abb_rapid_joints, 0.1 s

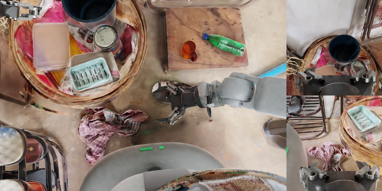R joints 4 38 -81 100 43 1 -21, 333 -6 230, 2 79 -61, 100 -3 0, 96. L joints 79 34 -39 -108 -122 34 -6, 548 326 552, 56 -15 -81, -29 -96 -2, 97. Camera 115 42 1230, 25 -1 -97, -6 -100 0
T_ROB_R: MoveAbsJ [3.5,37.7,-81.1,99.6,43.3,1.2,-21.4], vmax, fine, tool0;
T_ROB_R: g_MoveTo 95.8;
T_ROB_L: MoveAbsJ [78.6,33.8,-39.1,-107.8,-122.3,33.9,-6.4], vmax, fine, tool0;
T_ROB_L: g_MoveTo 96.6;

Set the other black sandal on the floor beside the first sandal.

T_ROB_R: MoveAbsJ [2.9,40.2,-80.6,101.8,43.5,0.2,-19.3], vmax, fine, tool0;
T_ROB_R: g_MoveTo 96.6;
